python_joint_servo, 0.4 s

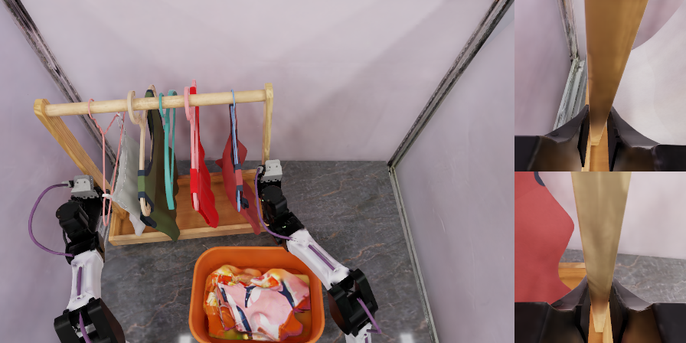R joints 32 118 95 15 28 2, 551 -31 253, 99 11 -13, 11 -99 1, 17. L joints 26 97 69 15 20 2, 490 483 239, 97 10 -22, 11 -99 5, 18. Camera -4 6 1178, 52 -1 -85, 0 -100 1
right.servo_j([0.566, 2.064, 1.662, 0.257, 0.485, 0.028])
right.gripper.move(0.017)
left.servo_j([0.455, 1.692, 1.210, 0.258, 0.347, 0.036])
left.gripper.move(0.018)

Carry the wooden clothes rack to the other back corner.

right.servo_j([0.437, 1.861, 1.463, 0.281, 0.387, 0.006])
right.gripper.move(0.000)
left.servo_j([0.270, 1.573, 1.156, 0.323, 0.186, 0.007])
left.gripper.move(0.000)
